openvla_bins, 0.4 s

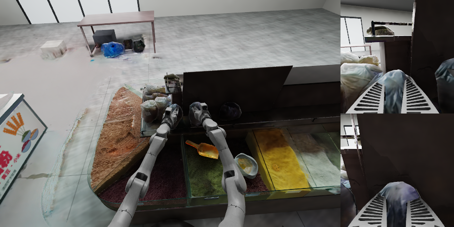R 206 -62 1347, -14 -47 87, 99 -14 9, 48. L 29 -46 1348, 24 -54 81, 97 15 -19, 43. Camera 1379, -3 -70 -71

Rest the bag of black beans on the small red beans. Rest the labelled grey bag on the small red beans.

128 114 114 128 128 128 10 127 114 114 127 127 128 0
